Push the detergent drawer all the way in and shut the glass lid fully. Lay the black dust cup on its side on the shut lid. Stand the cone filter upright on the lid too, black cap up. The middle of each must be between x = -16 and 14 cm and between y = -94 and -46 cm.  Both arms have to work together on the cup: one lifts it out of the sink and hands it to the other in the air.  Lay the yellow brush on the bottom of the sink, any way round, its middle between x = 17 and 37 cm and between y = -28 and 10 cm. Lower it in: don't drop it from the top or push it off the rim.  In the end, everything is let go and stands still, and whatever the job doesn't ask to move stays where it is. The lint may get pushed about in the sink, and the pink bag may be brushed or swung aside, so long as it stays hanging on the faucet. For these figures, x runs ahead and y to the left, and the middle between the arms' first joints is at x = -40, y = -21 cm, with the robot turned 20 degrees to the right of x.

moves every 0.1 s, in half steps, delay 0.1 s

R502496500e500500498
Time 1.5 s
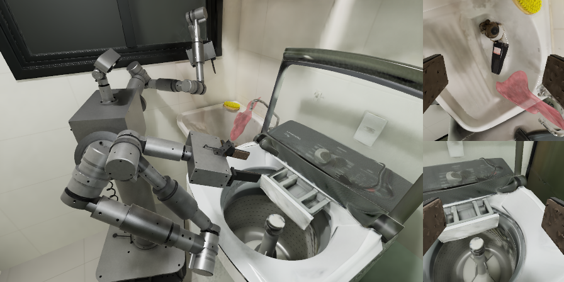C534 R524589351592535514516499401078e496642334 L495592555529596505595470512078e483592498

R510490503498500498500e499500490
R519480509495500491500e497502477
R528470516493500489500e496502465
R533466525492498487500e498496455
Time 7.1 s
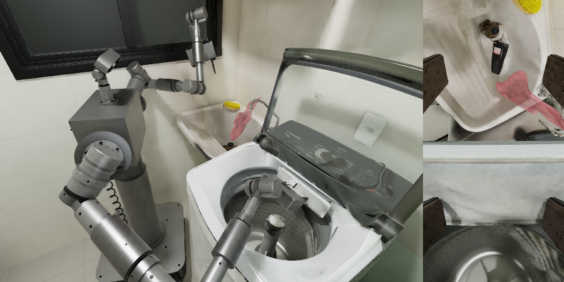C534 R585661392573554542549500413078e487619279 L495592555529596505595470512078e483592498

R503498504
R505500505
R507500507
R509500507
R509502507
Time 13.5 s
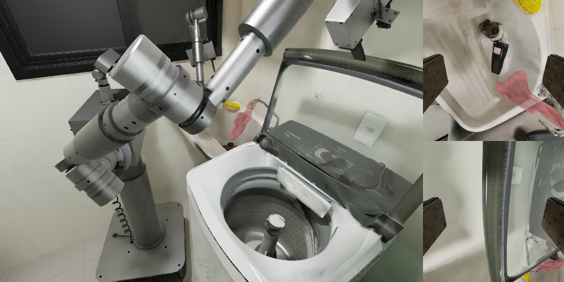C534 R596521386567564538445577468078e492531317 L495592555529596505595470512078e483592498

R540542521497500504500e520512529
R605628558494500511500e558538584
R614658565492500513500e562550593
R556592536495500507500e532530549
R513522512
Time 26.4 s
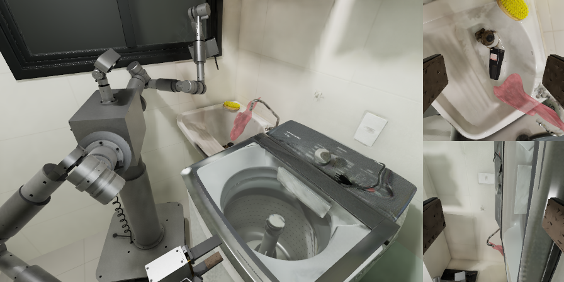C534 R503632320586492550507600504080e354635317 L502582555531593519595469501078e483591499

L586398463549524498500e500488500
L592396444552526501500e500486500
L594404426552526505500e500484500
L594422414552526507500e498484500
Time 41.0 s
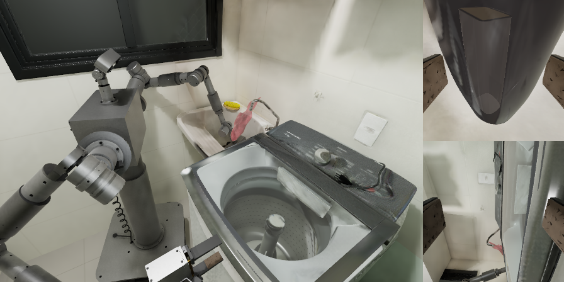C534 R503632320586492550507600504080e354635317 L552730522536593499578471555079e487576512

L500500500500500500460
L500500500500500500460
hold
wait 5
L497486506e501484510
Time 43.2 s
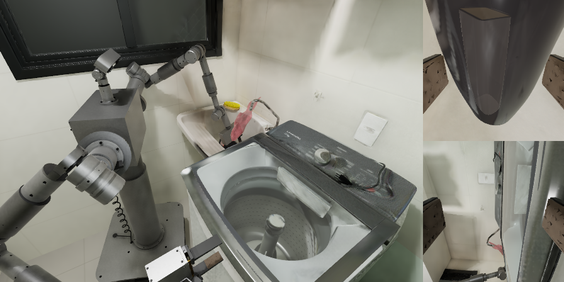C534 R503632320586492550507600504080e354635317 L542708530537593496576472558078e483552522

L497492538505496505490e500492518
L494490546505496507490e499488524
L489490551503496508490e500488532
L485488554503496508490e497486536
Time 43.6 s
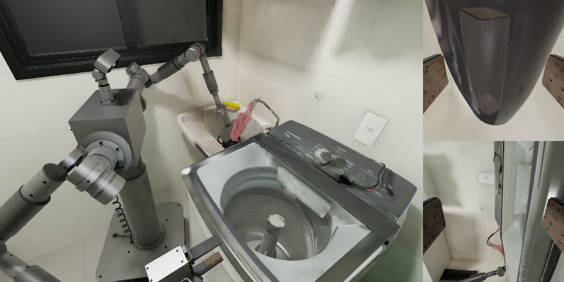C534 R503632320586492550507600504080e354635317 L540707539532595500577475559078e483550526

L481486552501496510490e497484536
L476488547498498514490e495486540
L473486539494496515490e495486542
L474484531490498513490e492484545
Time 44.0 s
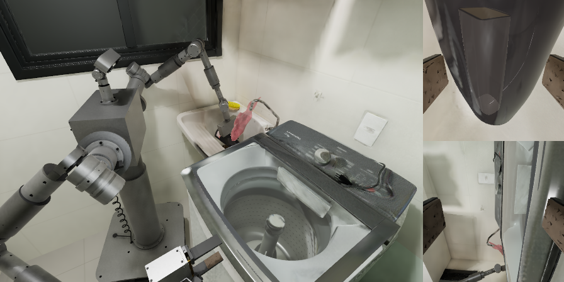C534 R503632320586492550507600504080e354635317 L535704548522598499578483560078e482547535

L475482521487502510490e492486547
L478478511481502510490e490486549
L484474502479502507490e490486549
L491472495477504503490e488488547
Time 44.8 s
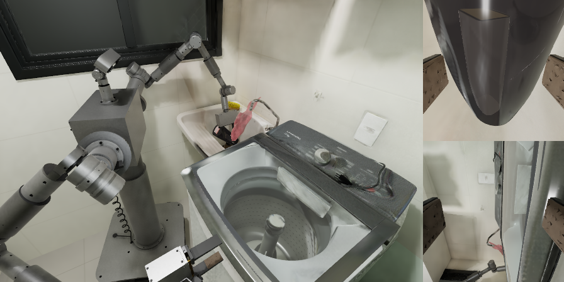C534 R503632320586492550507600504080e354635317 L531692544517592465584505554078e477542554

L513462492481504491490e488494533
L515466494485502492490e490496527
L512474498487502490490e491496521
L508482501491502493490e494498515
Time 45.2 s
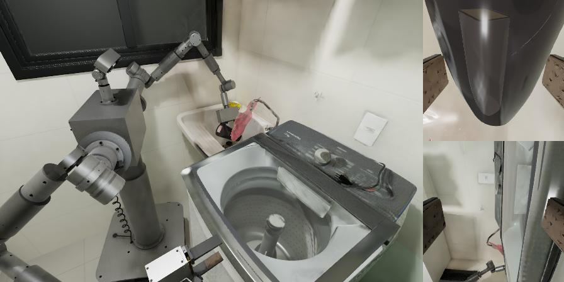C534 R503632320586492550507600504080e354635317 L535684541524584452586504551078e475541559

L501490504e497498510
L497498506e498498502
L493504505
L493506505
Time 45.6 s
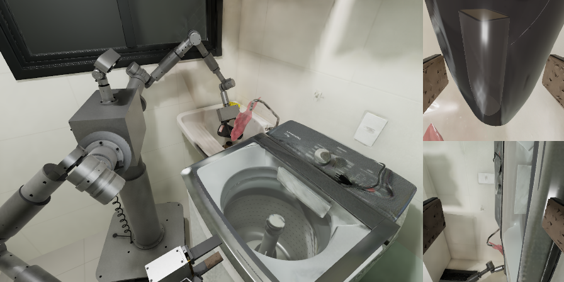C534 R503632320586492550507600504080e354635317 L537683541525583450586504550078e475541561

L493504505
L493504507
L493506507
L496504503
L496502501
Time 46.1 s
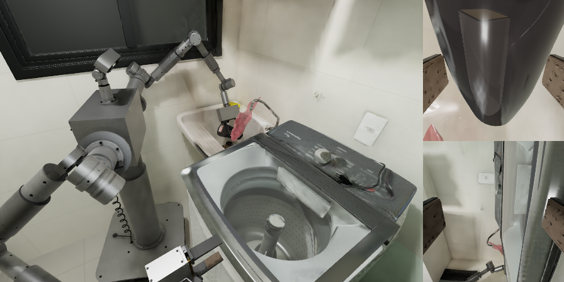C534 R503632320586492550507600504080e354635317 L536683541525583450586504550078e475541561

hold
hold
L496500501e500500498
L488498500499500506490e504500486
L478498501496500512490e508502469
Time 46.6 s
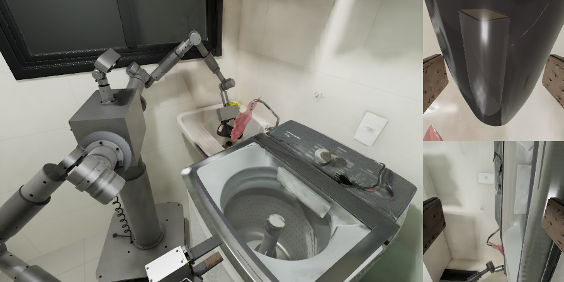C534 R503632320586492550507600504080e354635317 L535683542523584450586506551078e475541559

L468494500496502516490e512502451
L460488501497502520490e515502435
L454480498499500522490e512502421
L454468496499500524490e512506409
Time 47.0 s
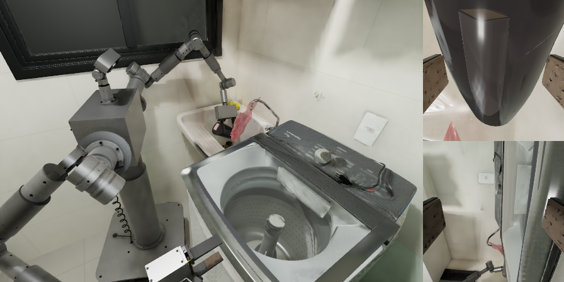C534 R503632320586492550507600504080e354635317 L526680542511585448585520550078e478542546

L457456490499500526490e509512398
L459446487499500526490e506518392
L462436479501502524490e498522389
L464426469501502522490e493526386
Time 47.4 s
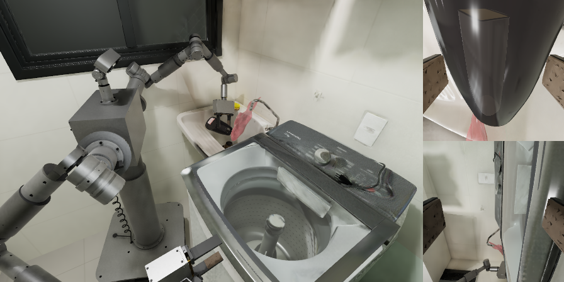C534 R503632320586492550507600504080e354635317 L517669539494585447579536550078e478545525

L467420457501502522490e487532385
L470416450501504520490e480538390
L469416443502506518490e475542396
L468420437502506516490e472542404
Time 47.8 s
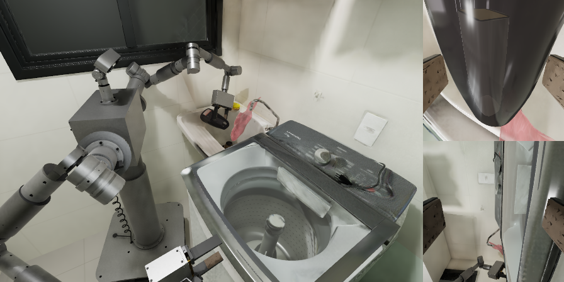C534 R503632320586492550507600504080e354635317 L511653530482583447574547548078e476551505

L466426435502508516490e469542413
L466432437502508514490e467540425
L467442443504508513490e470536436
L472454452503506508490e472530450
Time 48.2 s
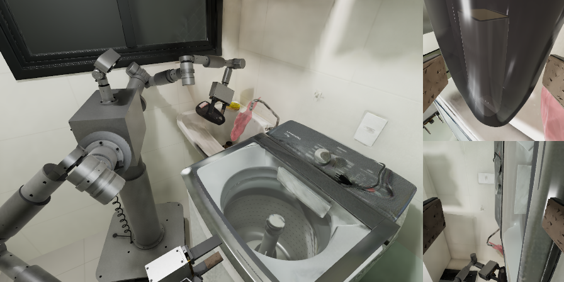C534 R503632320586492550507600504080e354635317 L503637516469581450570555545078e469560488

L479470463501504506490e480522465
L487482478e488514480
L495494493e495506493
hold
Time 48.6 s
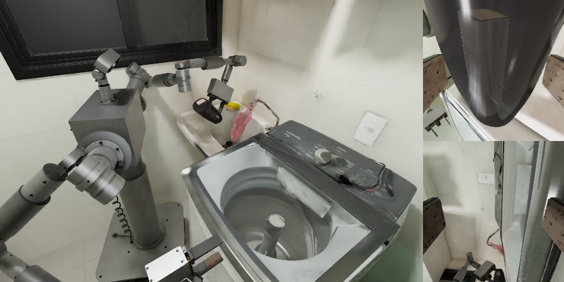C534 R503632320586492550507600504080e354635317 L501632511466580451570557544078e466564482

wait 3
R500498500e502502500
R500496500494496499500e504498488
R504492503484492500500e506490467
R506488503475490503500e509482447
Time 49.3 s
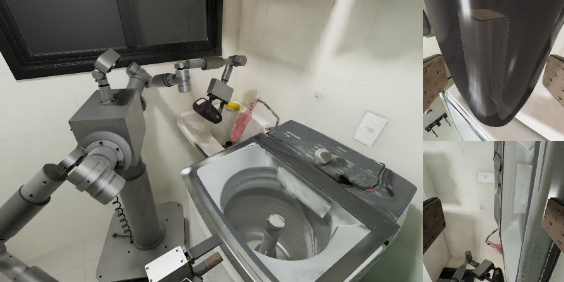C534 R503631319585495552507600499080e355634313 L501632511466580451570557544078e466564481

R508488503467486504500e513476433
R509484505461482503500e521468418
R511480509455480502500e526458407
R513480512449476501500e536448398
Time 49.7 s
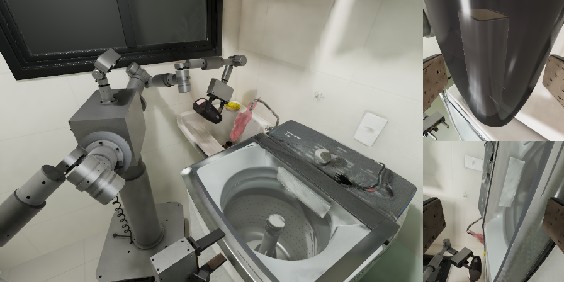C534 R505628321578512561507596473080e359627297 L501632511466580451570557544078e466564481

R514478514445474503500e546440393
R518476516443474501500e556432394
R521474521438472498500e568420394
R525472527436472496500e580410398
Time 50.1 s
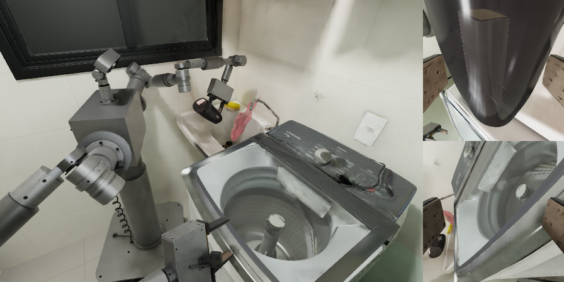C534 R509623325566539564515577438079e371613276 L501632511466580451570557544078e466564481

R526470532434470493500e593402407
R527470538435468491500e604396417
R530466546435468487500e614392430
R531464557438468484500e622388445
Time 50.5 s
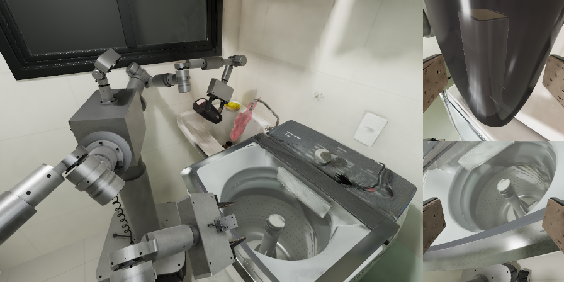C534 R515616333557563553536538415079e392592259 L501632511466580451570557544078e466564481

R532464565440466482500e628388462
R529464574444466479500e632390479
R525464584449466477500e632396495
R518466593453466476500e632402511
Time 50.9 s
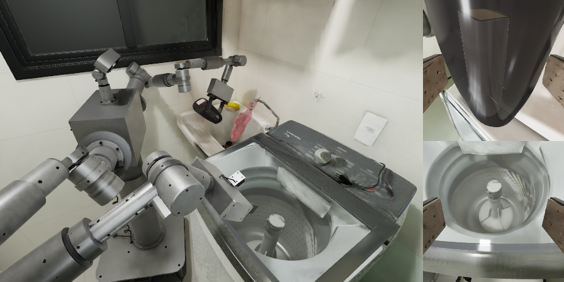C534 R520609348556574538559496419079e418570254 L501632511466580451570557544078e466564481

R513468601457464474500e626410525
R505472603463464473500e618418536
R496474604469466476500e609428545
R491478602475468477500e602436550
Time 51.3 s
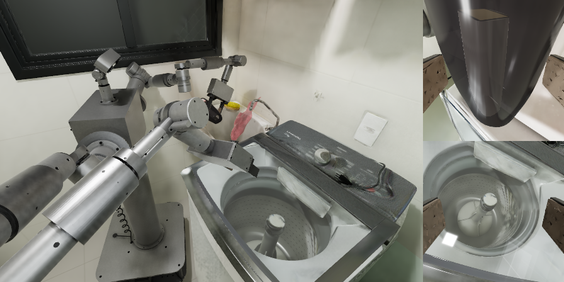C534 R521603369562572532573464442079e442553260 L501632511466580451570557544078e466564481

R485482597479470479500e590448552
R480486588482474482500e578456553
R480488576488476484500e562466547
R482494560491480489500e548476537
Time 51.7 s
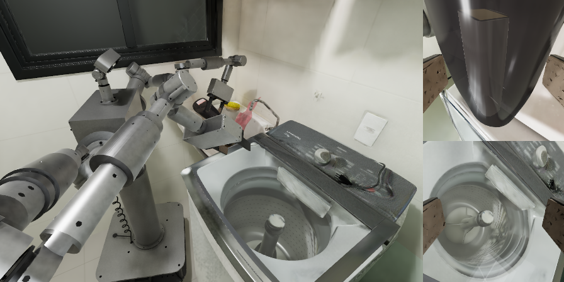C534 R518600387564568536576447462079e458543269 L501632511466580451570557544078e466564481

R486496545495488491500e535482529
R490498527497492494500e522488519
R495498509e507496507
hold
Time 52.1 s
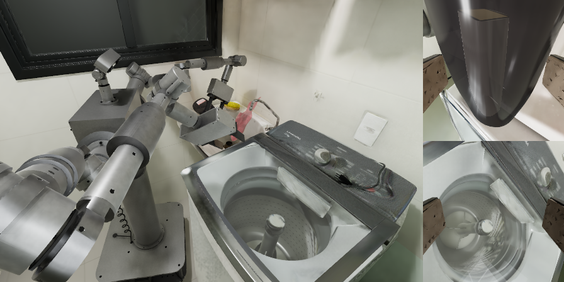C534 R515599393565566538576443469079e464540274 L501632511466580451570557544078e466564481

hold
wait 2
R503500504e505498505
R512500514497496496500e517496512
R525504527493492491500e529492524
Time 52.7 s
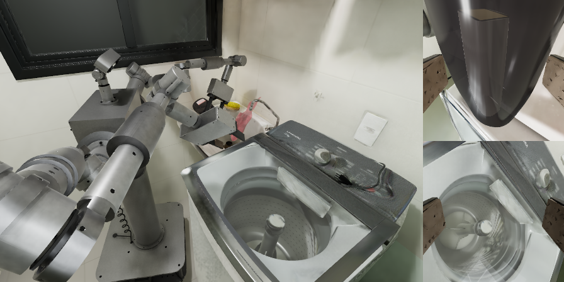C534 R516599394566565538575441470079e466540276 L501632511466580451570557544078e466564481

R535508541492486487500e542492534
R539512558492482483500e553494543
R541518572490478481500e565498555
R539524588489472478500e574506564
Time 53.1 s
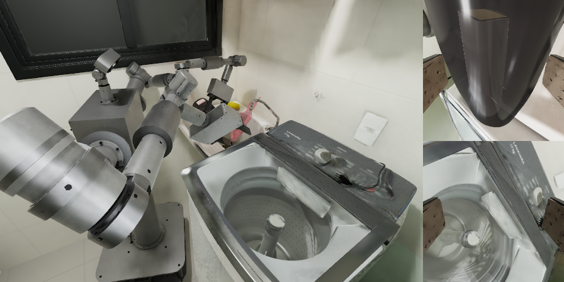C534 R525601406568559543570431484079e477540284 L501632511466580451570557544078e466564481

R533532603491468479500e581516571
R523542614491466479500e585528578
R510548624493464477500e586542584
R495554632495460477500e584556586
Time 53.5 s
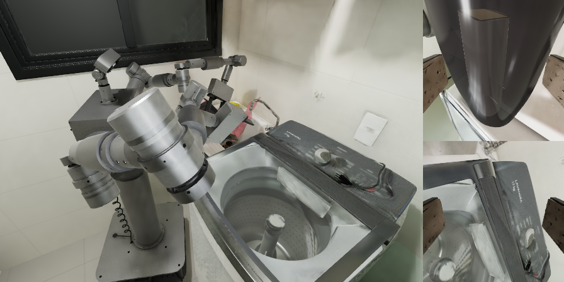C534 R530609429566550556558419504079e493545300 L501632511466580451570557544078e466564481

R478558634497458479500e578570585
R462560632501460480500e570580584
R449560628504462482500e560588582
R436556621506462483500e548594577
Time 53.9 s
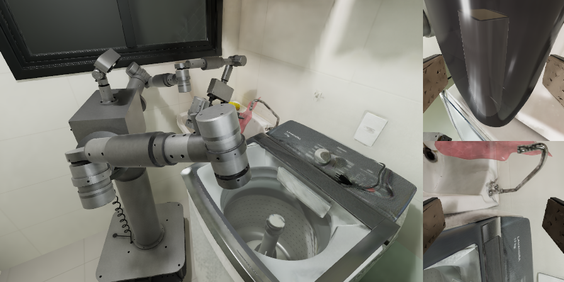C534 R523620457553540574541411519079e507560317 L501632511466580451570557544078e466564481

R429550612508464485500e537596569
R426542599508468487500e528594564
R429534583510474487500e519586557
R433526568509478489500e510576548
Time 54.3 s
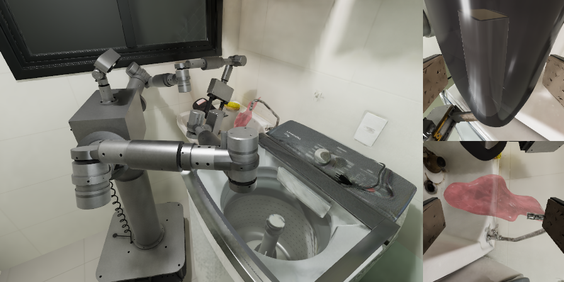C534 R509628478538530588525406521079e514578330 L501632511466580451570557544078e466564481

R442520555507482493500e505562537
R457512539507488495500e503546527
R475506521504494497500e500528514
R491502507e499510504
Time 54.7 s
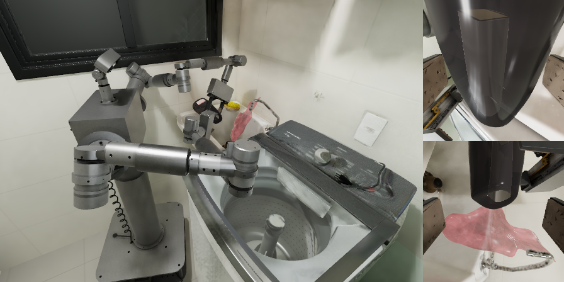C534 R499631486530524592519404519079e515588336 L501632511466580451570557544078e466564481

R498500502
hold
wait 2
R512506520498500500500e500496516
R532516563496500501500e499494552
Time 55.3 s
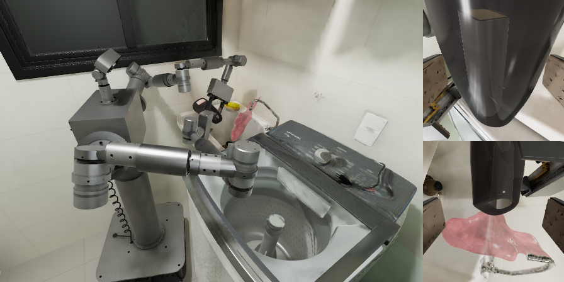C534 R501632488531524592519404519079e515589340 L501632511466580451570557544078e466564481

R540518594494500503500e498492580
R528512580e495494568
R507504537e498496532
R499502508
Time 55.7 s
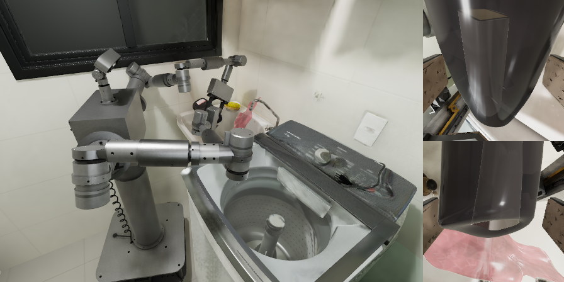C534 R507634502531527591520404522079e515589350 L501632511466580451570557544078e466564481

hold
hold
hold
R500500500500500500460
R500500500500500500460
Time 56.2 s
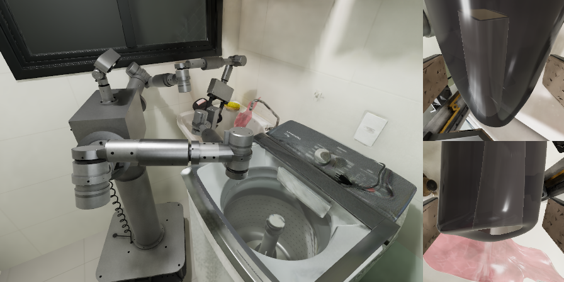C534 R507635502531527591520405522068e514589351 L501632511466580451570557544078e466564481

R500500500500500500460
R500500500500500500460
R500500500500500500460
hold
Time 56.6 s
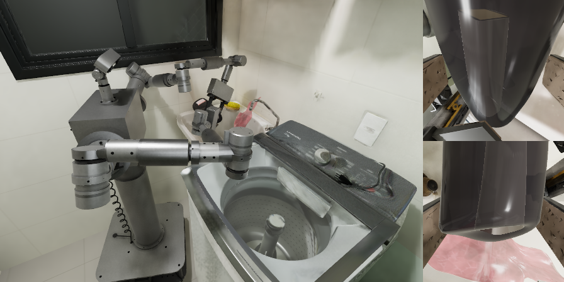C534 R507635502531527591520405522068e514589351 L501632511466580451570557544078e466564481

hold
hold
hold
L500500500500502500514
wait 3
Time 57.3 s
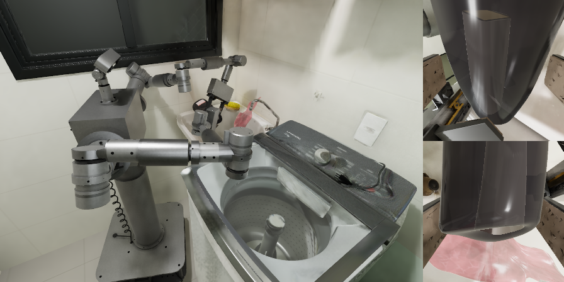C534 R507635502531528591520405522068e514589351 L501632511466580451570557544081e466564482

hold
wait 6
L514470516e510484519
L538416549e527452558
L539408560500498500500e527446568
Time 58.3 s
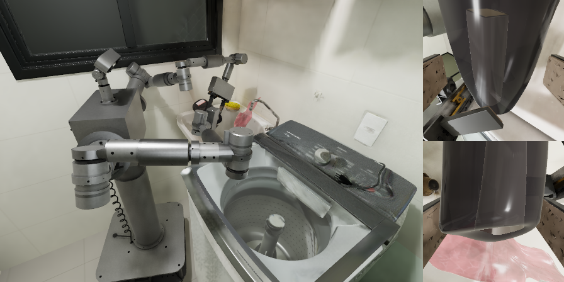C534 R507635502531528591520405522068e514589351 L505624515465580451570557543080e467561485

L518452535e513472536
L503490508
hold
hold
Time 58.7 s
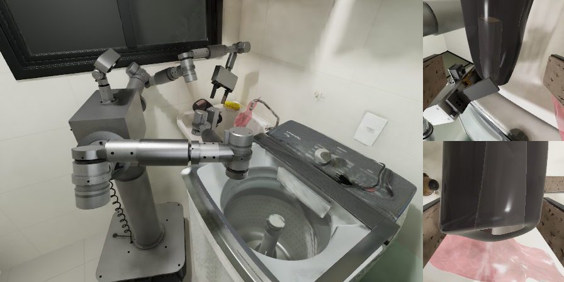C534 R507635502531528591520405522068e514588350 L507618519466580451570556544080e470556491

hold
R501500496e500494498
R506502489496500501490e501484490
R509502477492500503490e502472482
R513502463491500505490e502460472
R518500452489500505490e499448462
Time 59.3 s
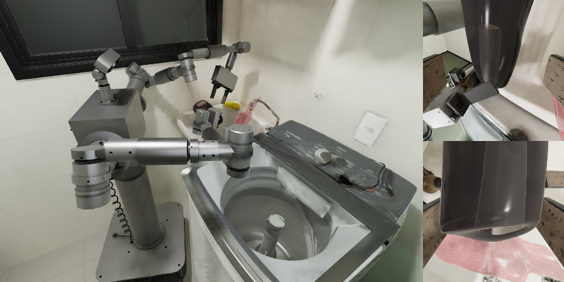C534 R508636497530533590523406527068e514582347 L507618519466580451570556544080e470556491

R522500442487502506490e496440455
R521494432487504508490e493432449
R520488424486504512490e486424440
R521482416488506515490e479420433
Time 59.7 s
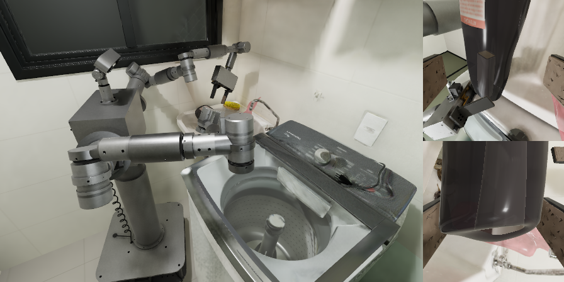C534 R512635484528544585529411536068e513569336 L507618519466580451570556544080e470556491

R518474412490508515490e471420430
R512466411492510517490e464422425
R507458412495512520490e456426422
R503450414497512520490e450430419
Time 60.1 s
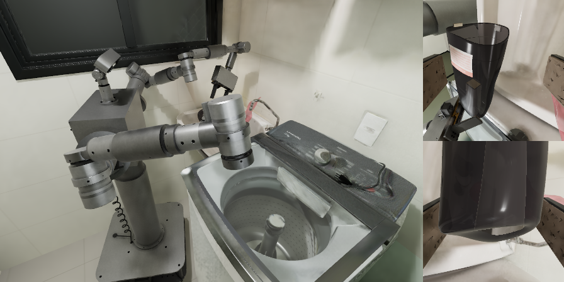C534 R515629465528552580543418538068e506553321 L507618519466580451570556544080e470556491

R497444417501514520490e442438418
R492438424505514523490e438446417
R487436432509514523490e434456419
R484434437513514522490e434464423
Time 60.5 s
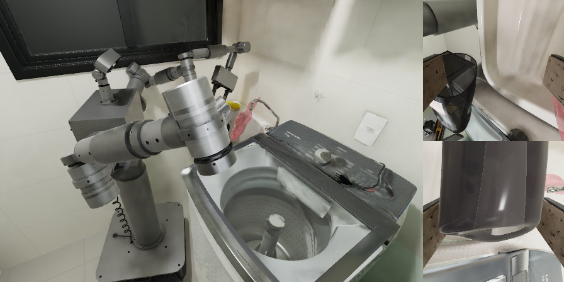C534 R512617449526555579560426531068e494542304 L507618519466580451570556544080e470556491

R481432445514514520490e433474427
R480432453516514520490e436482433
R481436461518510518490e441490440
R484442468516510516490e447496447
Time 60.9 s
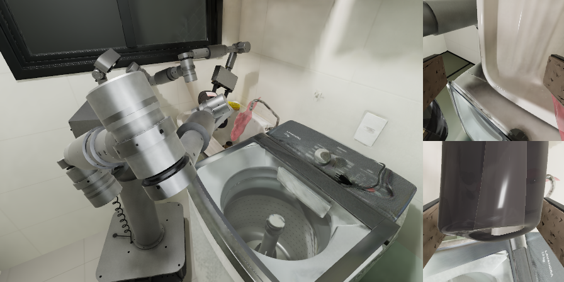C534 R507604439526550583572433518068e481538290 L507618519466580451570556544080e470556491

R486450472514510514490e455500456
R487458478513506512490e462502465
R492468485509504507490e473502474
R497482494505504505490e486502486
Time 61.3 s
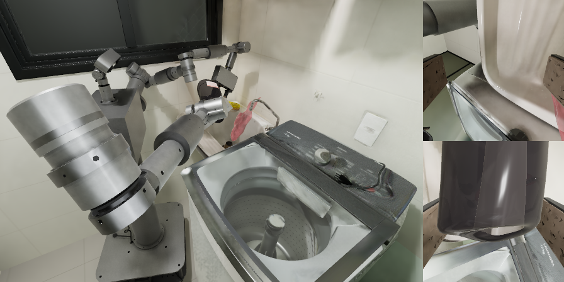C534 R505595434526545585579439508068e474537283 L507618519466580451570556544080e470556491

R498494498e495500495
hold
hold
hold
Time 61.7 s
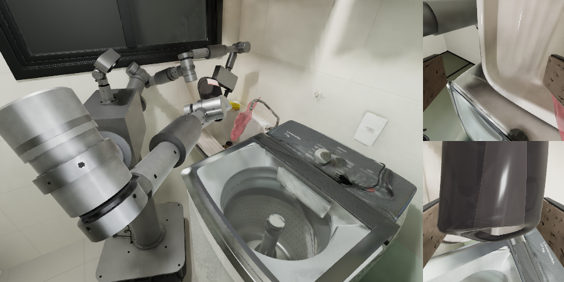C534 R505595434526545585579439507068e471538280 L507618519466580451570556544080e470556491

hold
R514506486501506504490e495504491
R551528450504522515490e479514473
R594556399504540529490e458524452
R616584352507556539490e437530439
R617604314510570548490e418534433
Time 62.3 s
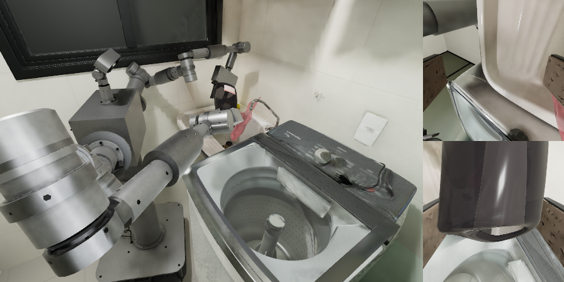C534 R521604415540548578588457481068e463542273 L507618519466580451570556544080e470556491

R596618291510572548490e407534437
R568622287512570544490e402530447
R538614305513564540490e408522460
R514588349510550530490e427518472
